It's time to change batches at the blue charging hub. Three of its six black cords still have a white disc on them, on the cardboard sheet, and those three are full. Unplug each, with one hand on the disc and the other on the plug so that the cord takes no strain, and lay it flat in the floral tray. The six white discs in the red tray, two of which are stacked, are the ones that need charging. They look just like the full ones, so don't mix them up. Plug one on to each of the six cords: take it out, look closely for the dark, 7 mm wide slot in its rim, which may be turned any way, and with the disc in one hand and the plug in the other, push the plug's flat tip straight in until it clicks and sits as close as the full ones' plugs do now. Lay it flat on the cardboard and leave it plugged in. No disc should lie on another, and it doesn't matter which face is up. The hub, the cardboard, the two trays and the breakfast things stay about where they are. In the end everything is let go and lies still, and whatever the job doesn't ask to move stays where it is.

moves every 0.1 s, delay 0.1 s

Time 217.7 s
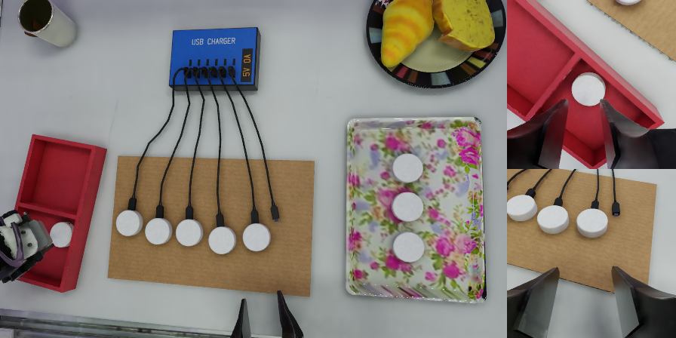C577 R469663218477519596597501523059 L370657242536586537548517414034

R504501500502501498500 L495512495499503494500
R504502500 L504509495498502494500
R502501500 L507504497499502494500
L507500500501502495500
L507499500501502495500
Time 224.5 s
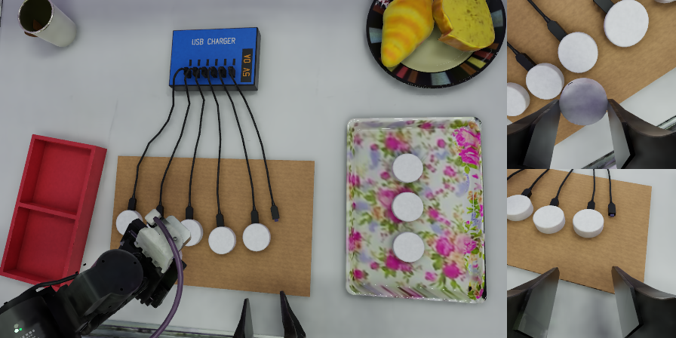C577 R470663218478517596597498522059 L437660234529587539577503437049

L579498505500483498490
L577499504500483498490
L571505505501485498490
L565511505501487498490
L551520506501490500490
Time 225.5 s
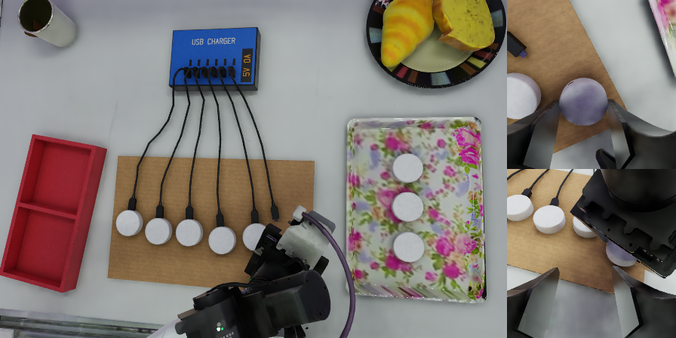C577 R470663218478517596597498522059 L481672232525589539586498449049

L501502508504498501490
L500501508504498501490
L500501508504498502490
L500501508504498502490
L500501508504498502490
L499501506503498501490
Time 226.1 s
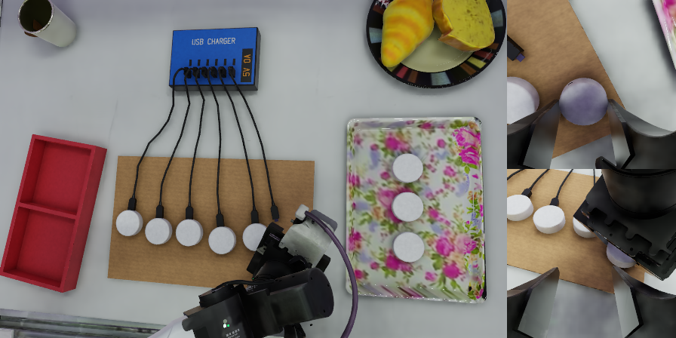C577 R470663218478517596597498522059 L482672233524588540586499450049

L499501504
L499501502
hold
hold
hold
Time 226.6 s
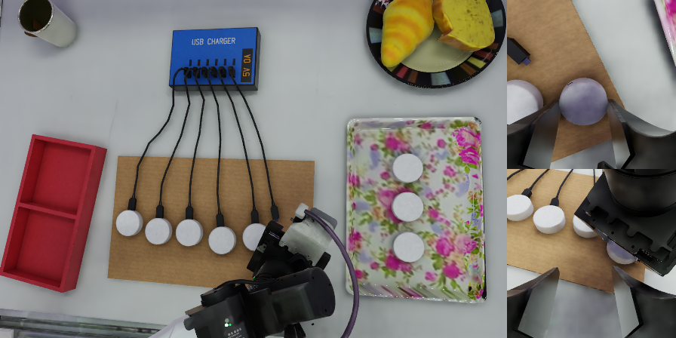C577 R470663218478517596597498522059 L481672234523588542587501451049

hold
R500500500500500500507 L500500500500501500514
R500500500500500500507 L500499500500500500512
R501501501499500500505 L499497500500500500511
L499495499
R504501504499503500500 L496488499500499499500
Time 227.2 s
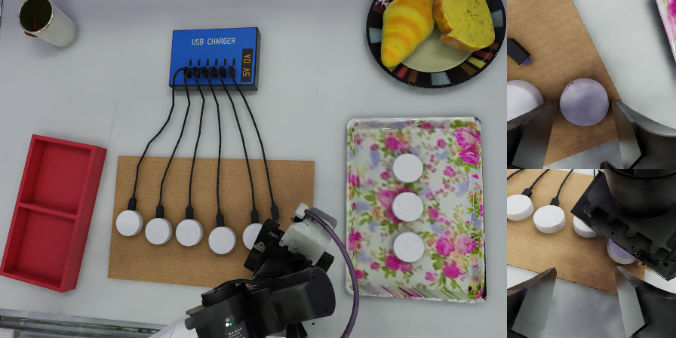C577 R469663218478518596597499523065 L481672234523588543587501451060

R507502508499505501500 L494482498499497499500
R512502515498509502500 L483479504498485500500
R517502522497513503500 L475476509496475501500
R519502526496515504500 L468476524496459502500
R519501526496516505500 L463480537495447503500
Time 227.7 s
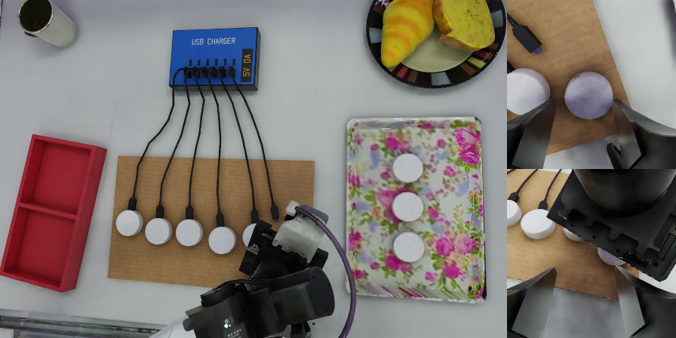C577 R473664223488519597599501512065 L478669235515589543594501466060

R518500525497515505500 L465489546494446503500
R518499524497515505500 L466501545493451503500
R516499520498512504500 L475506532494468502500
R513498516499510502500 L488502522497483500500
R508499509500506501500 L494497509499493500500
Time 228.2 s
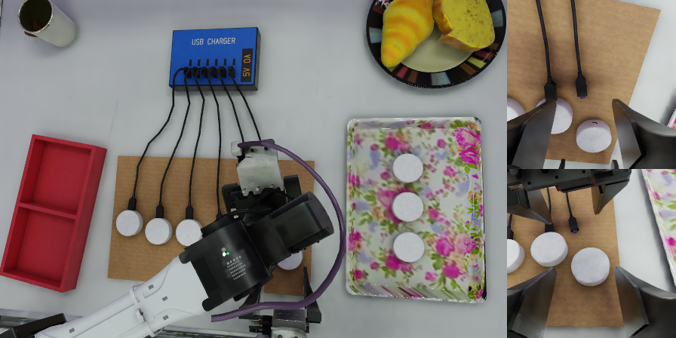C577 R480664231504522597600507494065 L473667255494590542598498518060

R505499506500504501500 L498494502
R504499503 L495496499
R504500503 L494497498
R504500503 L494498498
R504500503 L494498498
